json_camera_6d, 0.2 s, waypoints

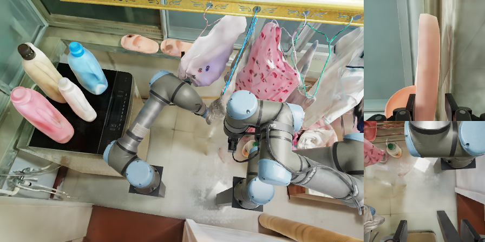R 197 72 870, 14 40 91, -19 91 -37, 67. L 7 -427 1450, -4 -93 37, 0 37 93, 38. Camera 2103, 0 -37 -93
{"right": {"position": [0.197, 0.072, 0.870], "rotation": [0.972, 0.118, -0.203, -0.187, 0.911, -0.367], "gripper": 0.067}, "left": {"position": [0.007, -0.427, 1.450], "rotation": [0.999, -0.037, 0.019, -0.004, 0.367, 0.930], "gripper": 0.038}}

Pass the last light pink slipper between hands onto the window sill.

{"right": {"position": [0.197, 0.072, 0.870], "rotation": [0.969, 0.121, -0.217, -0.195, 0.912, -0.360], "gripper": 0.067}, "left": {"position": [0.007, -0.429, 1.451], "rotation": [0.999, -0.039, 0.018, -0.002, 0.371, 0.929], "gripper": 0.000}}
